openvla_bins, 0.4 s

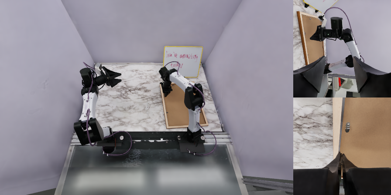R 156 -22 1035, -6 45 89, 99 -11 12, 3. L -183 -136 803, 78 -47 41, 14 -50 -85, 59. Camera 959, 1 -49 -87

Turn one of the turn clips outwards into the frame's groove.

128 105 146 133 125 128 0 128 128 128 128 128 128 176
